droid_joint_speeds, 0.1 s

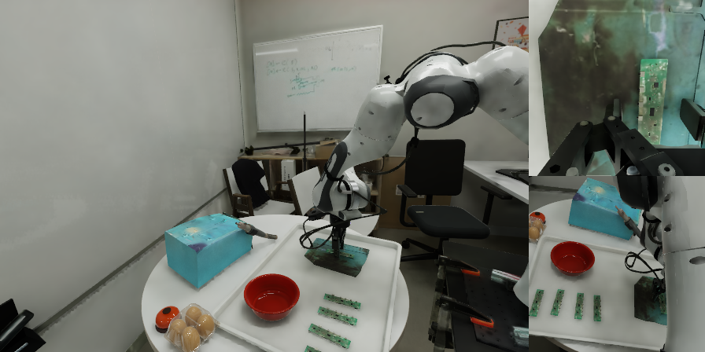R joints 20 50 -31 -117 56 151 126, 527 -153 23, 1 0 -100, 3 -100 0, 61. Camera 302 740 590, 50 -82 -27, -86 -51 -5

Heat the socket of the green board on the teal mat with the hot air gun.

[0.17, -0.22, -0.21, -0.13, -0.16, -0.13, 0.09, 0.31]
